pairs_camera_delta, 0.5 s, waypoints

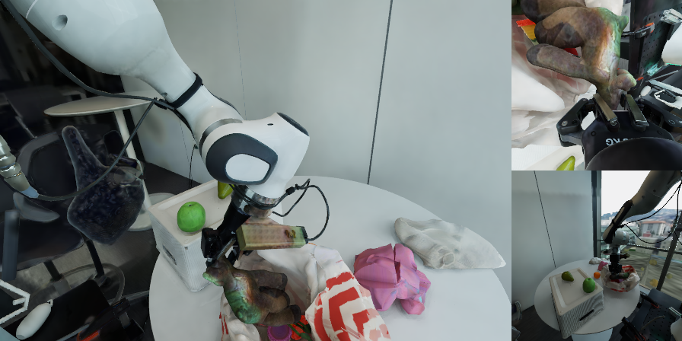R -79 205 553, -41 83 37, -81 -15 -57, 46. Camera 596, -8 -90 -43

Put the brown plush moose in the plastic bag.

position x=+20 y=+21 z=+11 rotation rx=+1.8 ry=+1.4 rz=-4.0 grip=-38
